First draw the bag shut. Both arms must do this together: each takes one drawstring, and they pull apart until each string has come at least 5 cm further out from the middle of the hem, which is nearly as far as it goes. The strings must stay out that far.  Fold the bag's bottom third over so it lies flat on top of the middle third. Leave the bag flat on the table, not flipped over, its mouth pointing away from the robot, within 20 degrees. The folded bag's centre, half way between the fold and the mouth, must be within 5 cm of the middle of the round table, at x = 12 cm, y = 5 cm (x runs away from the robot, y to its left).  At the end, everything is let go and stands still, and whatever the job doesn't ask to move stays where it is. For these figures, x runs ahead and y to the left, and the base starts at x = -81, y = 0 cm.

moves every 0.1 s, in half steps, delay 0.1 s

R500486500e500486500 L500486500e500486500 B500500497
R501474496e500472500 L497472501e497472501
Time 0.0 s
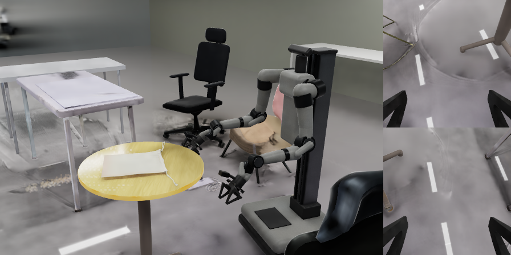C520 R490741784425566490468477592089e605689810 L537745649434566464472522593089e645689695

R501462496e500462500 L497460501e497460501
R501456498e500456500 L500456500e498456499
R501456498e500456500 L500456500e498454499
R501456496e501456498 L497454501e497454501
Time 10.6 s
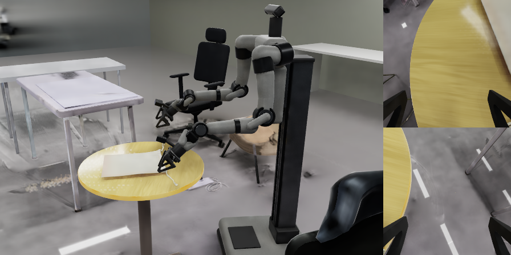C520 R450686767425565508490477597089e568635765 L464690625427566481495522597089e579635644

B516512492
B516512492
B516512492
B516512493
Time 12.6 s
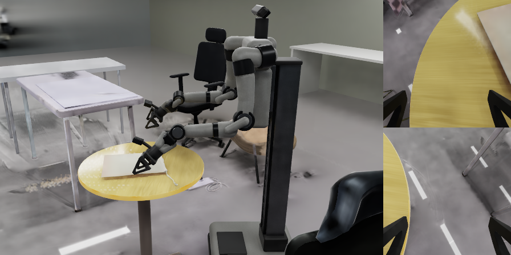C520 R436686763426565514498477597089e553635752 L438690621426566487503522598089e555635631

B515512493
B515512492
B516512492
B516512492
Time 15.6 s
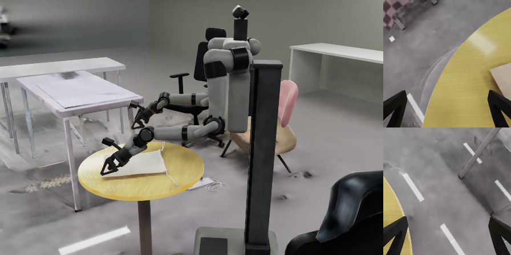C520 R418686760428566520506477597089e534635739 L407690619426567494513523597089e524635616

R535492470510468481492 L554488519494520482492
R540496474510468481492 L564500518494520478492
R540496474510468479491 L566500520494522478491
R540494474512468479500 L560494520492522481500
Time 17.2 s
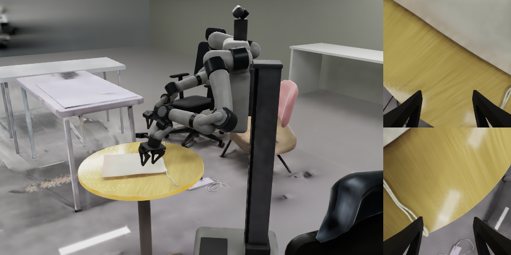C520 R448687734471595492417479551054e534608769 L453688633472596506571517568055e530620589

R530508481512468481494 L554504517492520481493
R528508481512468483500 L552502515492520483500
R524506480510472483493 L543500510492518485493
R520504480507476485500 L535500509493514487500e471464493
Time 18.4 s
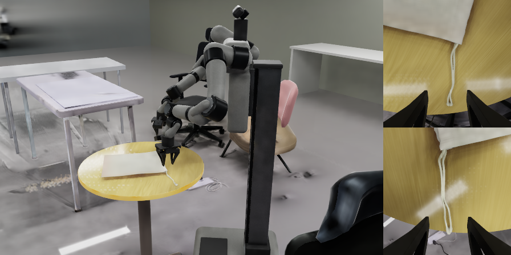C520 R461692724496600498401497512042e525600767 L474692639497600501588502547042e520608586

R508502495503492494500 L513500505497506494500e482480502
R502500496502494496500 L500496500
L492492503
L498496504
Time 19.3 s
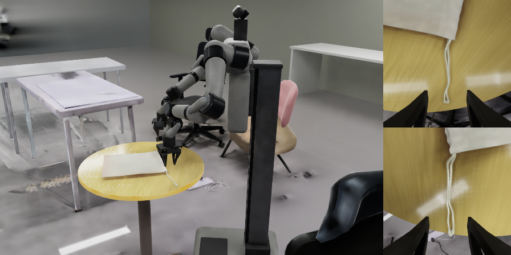C520 R462693723500600500400500507042e524599766 L476692639500600499589500545042e518606586

L500498500
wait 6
R500522498 L500522498
R500542496 L500542496
R499548494 L502548496
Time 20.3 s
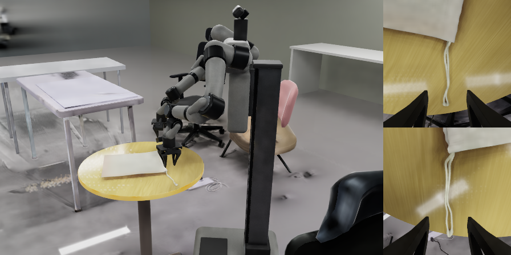C520 R461693724500600500400500507042e523600766 L475694640500600500589500545042e518607587

R501540492500498502500 L500536500
R495524494 L504528502502500500500
R495518494 L502522502
R496518496 L500520500
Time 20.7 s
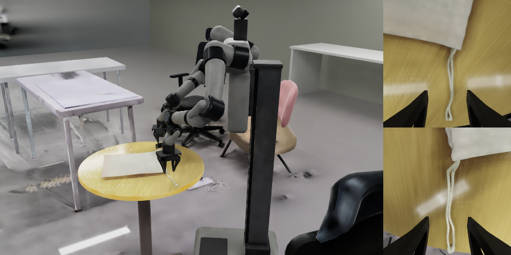C520 R462702723500600501400500506042e523605763 L475702639499600500589501545042e518610589

R498518498 L502518500
R498510498 L502510502
R498506498 L504510500
R496508498 L502510500
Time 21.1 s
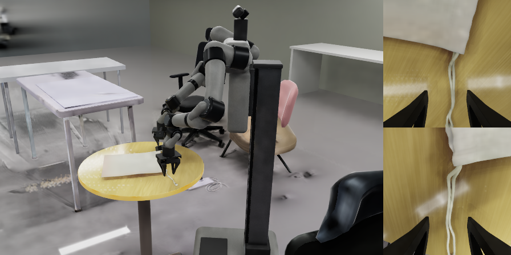C520 R462705723501600501400501506042e523606762 L474704639499600500589501545042e518611590

R496508500 L504510500e494494503
R498506500 L502508502e492494503
R498504498 L502504502
R496504498 L490498501
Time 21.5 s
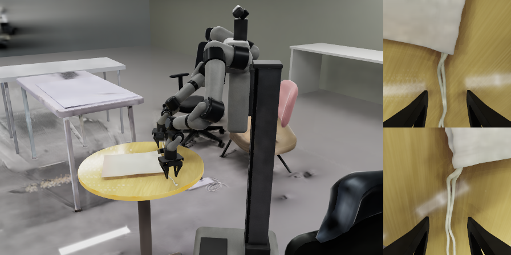C520 R462707723501600501400500506042e523607761 L477708639501600500589499545042e518611590

R496504500 L492500501
R496504500 L496504498
L496502498
L496498500
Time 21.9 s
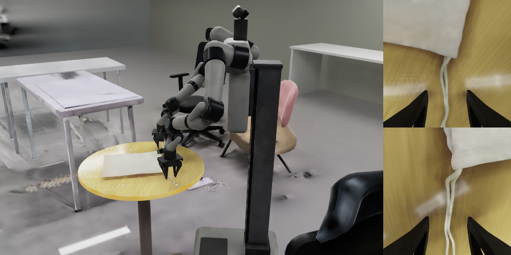C520 R461708723500600501400500506042e523608760 L476708639501600500589499545042e518611591

L496498500
hold
hold
L496498498
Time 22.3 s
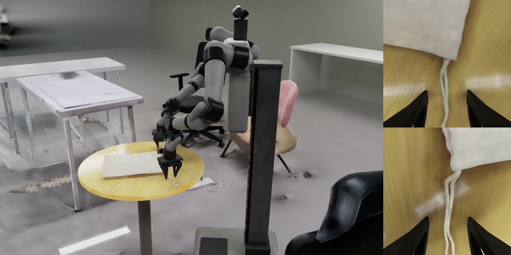C520 R461708723500600501400500506042e523608760 L476708639501600500589499545042e518611591

L498498498
L498496498
L498496498
hold
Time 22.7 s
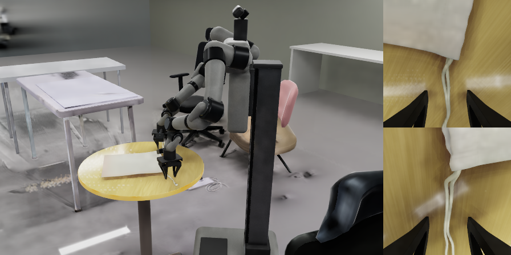C520 R461708723499600501400499506042e523608760 L476708639500600500589500545042e518611591

hold
hold
hold
R500500500 L500500500
R500502500 L500504500
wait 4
L500498500
R500496502 L500496500
R500496500
R500496500
R500496500500500500460 L502496500500500500460
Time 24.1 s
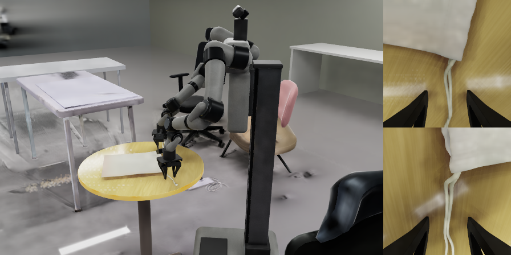C520 R461708723499600501400499506042e523608760 L475708639499600500589500545042e518611591

R500496500500500500460 L502496500500500500460
R500496500500500500473 L500496500500500500472
R500496500500500500493 L500496500500500500492
R500496500500500500493 L500498500500500500493
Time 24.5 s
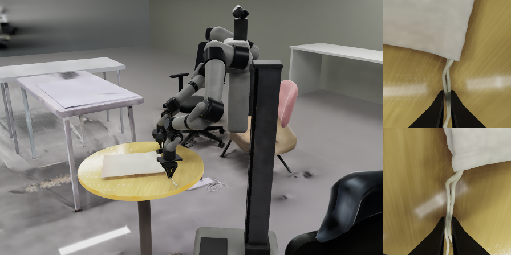C520 R461708723499600501400499506008e523608760 L475708639499600500589500545008e518611590

R502496498500500500493 L502498500500500500493
R499494512 L503494486
R495490529 L505490471
R494492543 L506490459
R498494544 L506492459
R498496538 L506494463
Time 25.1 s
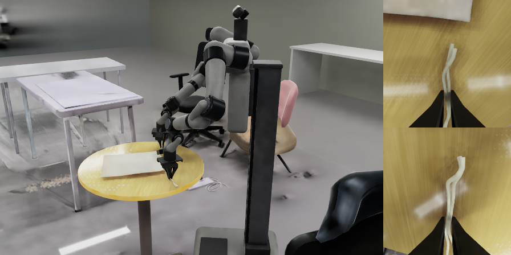C520 R460708727499600500400499506008e523607762 L476707634499600500589501545008e519609588

R500498524 L506496477
R502500520 L504498480
R502500520 L506498483
R500500524 L506498481
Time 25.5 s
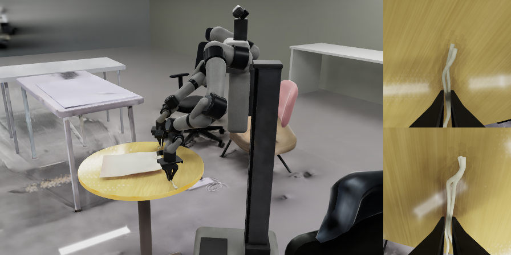C520 R459707731499600500400499506008e524606763 L476707630498600500589502545008e520606585

R502500524 L504496482
R502498522 L504496482
R502498522 L504496482
R502500520 L505498485
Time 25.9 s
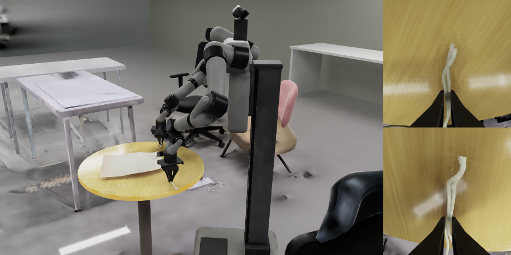C520 R459707733499600500400499506008e524605764 L476707627498600500589502545008e521604583

R503500514 L503498492
R503500510 L504498496
R503500508 L502498498
R505500508 L502498498
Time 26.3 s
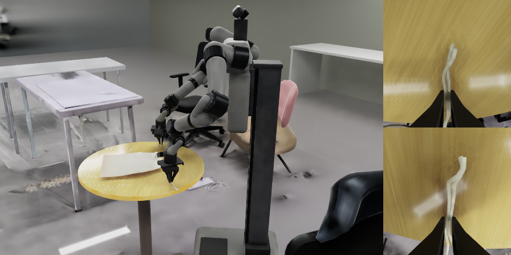C520 R459707735499600500400499506008e525605764 L477707625498600500589502545008e521603583

R505500506
R503500508
R503498506
R502498504
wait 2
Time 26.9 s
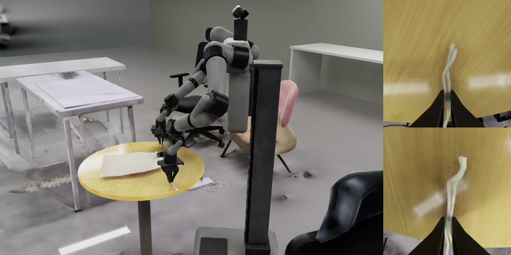C520 R459707736499600500400499506008e524605764 L477706625498600500589502545008e522603582

hold
R487496485500492500493 L517496492500490500494
R471496471500484500493 L535496485500482500494
R459496452500478498493 L552498473498478500494
R458498438500474498493 L559500466496476498494
R473498454500482498493 L542500476496484498494
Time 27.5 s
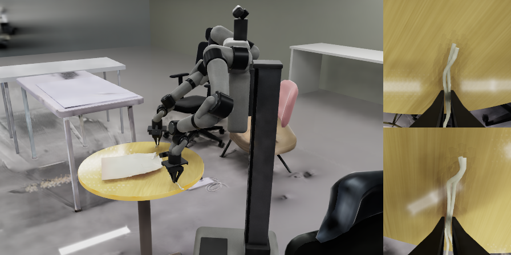C520 R453707732499600501400499496008e521605761 L483706624498600502583500555007e526603580

R473498452500482498493 L540500480498484498494
R464498441498476498493 L548500481498478500494
R471496455500482500493 L536500478496484500494
R473496450498482500493 L536500480496486500494
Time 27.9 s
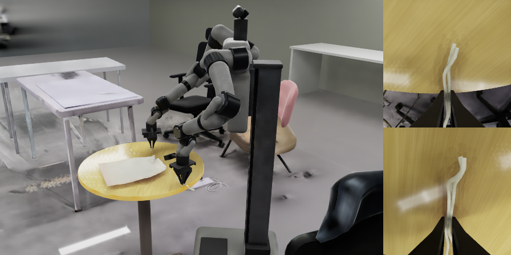C520 R446707723499600501402500482008e515607754 L491706620499600502575500566007e532603577

R466496441498478500493 L543500486498480500494
R471494451500482498493 L535500485498484500494e529500491
R475494454500486498493 L528500483496488500494e527500491
R479496452498484498493 L531500493498486498494
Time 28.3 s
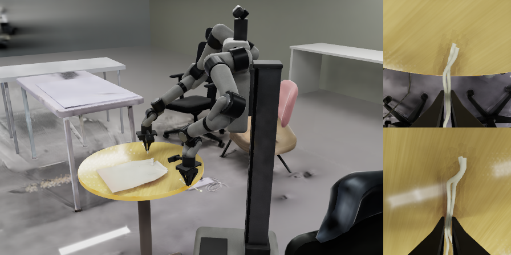C520 R441707715499600501404499471008e510608748 L497706618499600501567500575007e536602575

R482498456500484500493 L533500491498486498494
R482496462500488500493 L521498490498490500494
R485496467500490500493 L515498492498492500494
R489496473500492498493 L516500496498494500494
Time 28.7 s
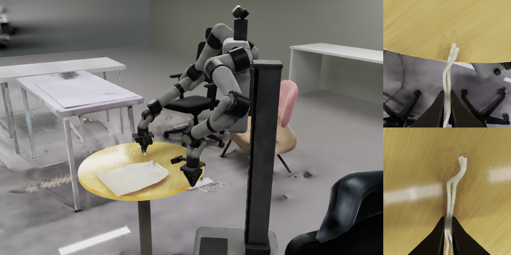C520 R437707708499600500407499463008e507608742 L501706616498600501560500580007e540602574

R495500474500492498493 L524504502500494498494
R496500478500492498493 L526504499
R494498480500494498493 L520502498498496498494
R494498480500494498493 L514500499e537524510
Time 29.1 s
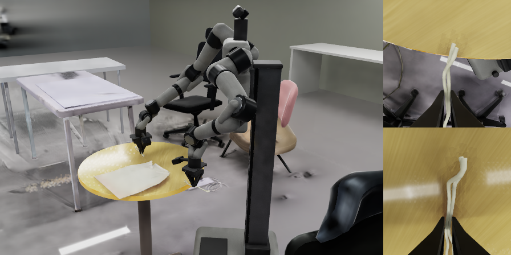C520 R435707705499600501409499458008e505608738 L503706616498600501557500582007e546605574

R499500490 L516504498
R502502496 L514506501
R500500496 L508504499
R498500498 L506504497e523514510
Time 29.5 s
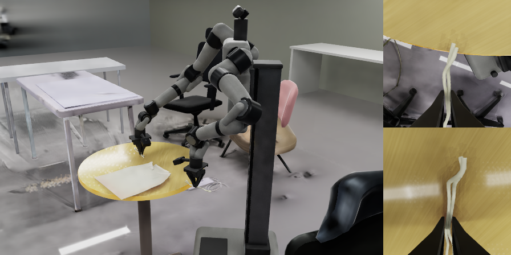C520 R434708704500600501410500457008e504608736 L504707616498600501556500583007e550608575

L506502497e523514510
L510502499
L508500499
L506500497
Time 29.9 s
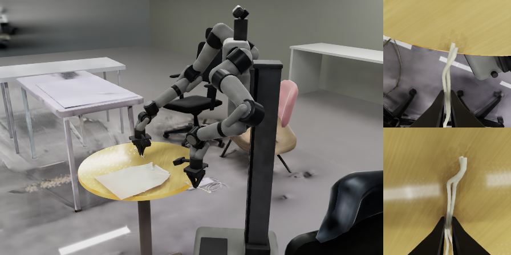C520 R435708703500600500410500456008e504608736 L504707615498600501556500583007e553610576

L504500498
L504500498
L504498498
L504498498
